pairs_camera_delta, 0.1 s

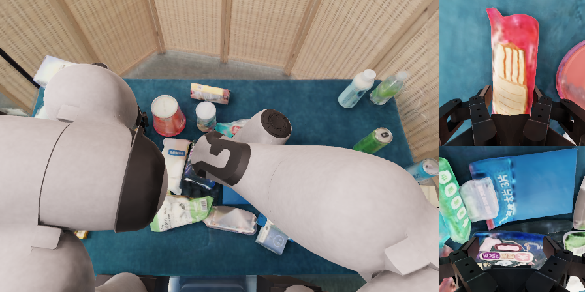R 22 58 807, -28 32 91, -18 91 -37, 85. L -302 -49 903, -2 38 93, 95 -28 13, 54. Camera 851, 2 -38 -93

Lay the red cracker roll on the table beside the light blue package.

R: position x=+0 y=+0 z=+0 grip=+1 | L: position x=+0 y=-8 z=-21 rotation rx=-0.1 ry=+0.0 rz=+0.0 grip=-1
